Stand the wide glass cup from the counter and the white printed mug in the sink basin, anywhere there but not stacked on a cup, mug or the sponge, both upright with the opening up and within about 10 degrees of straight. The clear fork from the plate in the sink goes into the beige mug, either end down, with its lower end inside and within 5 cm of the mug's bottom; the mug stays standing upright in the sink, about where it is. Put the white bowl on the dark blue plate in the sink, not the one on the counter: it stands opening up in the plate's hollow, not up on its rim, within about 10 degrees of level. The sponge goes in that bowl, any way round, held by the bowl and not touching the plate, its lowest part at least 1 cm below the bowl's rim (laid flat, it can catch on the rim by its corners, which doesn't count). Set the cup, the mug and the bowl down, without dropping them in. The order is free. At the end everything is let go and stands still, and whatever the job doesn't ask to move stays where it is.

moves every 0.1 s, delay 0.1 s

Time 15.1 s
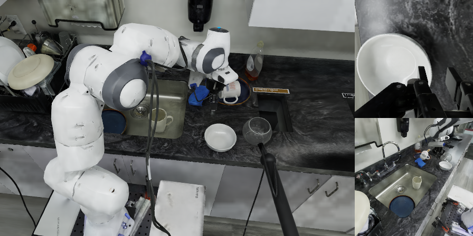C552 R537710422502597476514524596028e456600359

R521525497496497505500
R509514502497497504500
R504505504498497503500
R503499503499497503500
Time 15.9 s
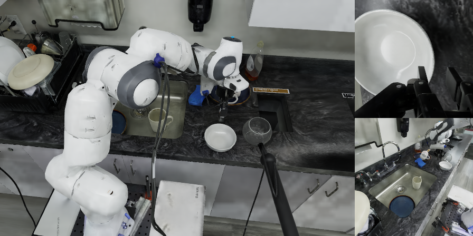C552 R544717421499596473511527596028e462606365

R502501500
hold
hold
hold
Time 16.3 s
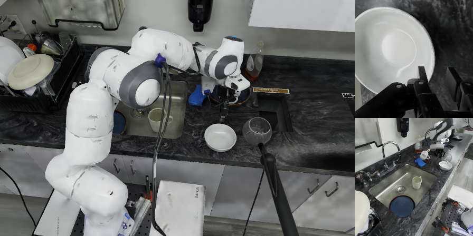C552 R545718421498596472509528595028e463607366

hold
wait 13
R499506497
R498514495
R497526492
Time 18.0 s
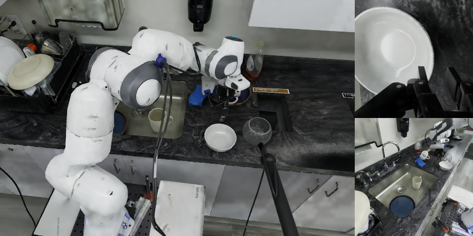C552 R545718421497596471509529595028e464607366

R498537490
R500536493
R502531495
R504521499
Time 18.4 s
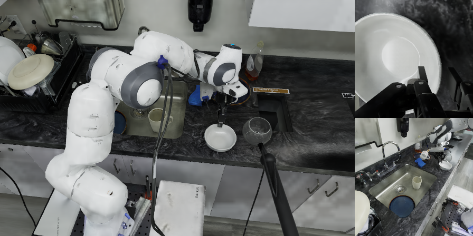C552 R543725418497596471509530595028e464608366

R504513502
R505508503
R504507503
R504507503502500499472
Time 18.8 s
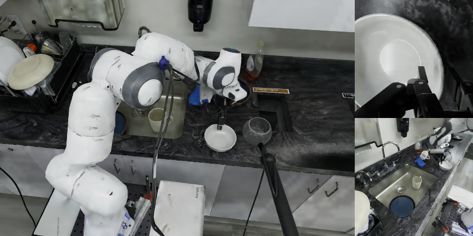C552 R543728417497595470508530595028e464608367

R504507503502500499472
R503507502502501499476
R502506501501501500486
R500504500500501500494
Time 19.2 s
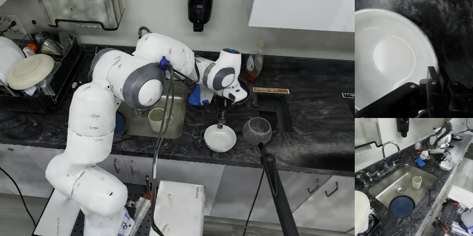C552 R544729418498596472509528595006e465609367

R500503501500501500495
R500503501500501500495
R500503501
R500498501
R500493501
R498477501
R495462501
R493455502
R491450501
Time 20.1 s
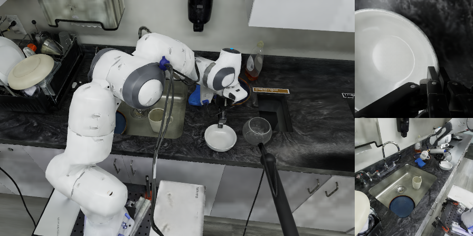C552 R544727418498596472509528596006e464608366

R490458499
R491469498
R493478497
R494483496
